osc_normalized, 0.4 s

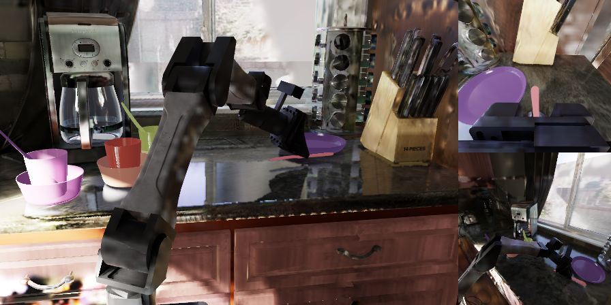R 478 -370 21, 13 -90 -42, -99 -13 -2, 15. Camera -456 -73 298, 96 -11 -27, -12 -99 0

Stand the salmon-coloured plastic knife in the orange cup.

[-0.003, 0.005, 0.097, -0.015, -0.032, 0.004, 0.77]
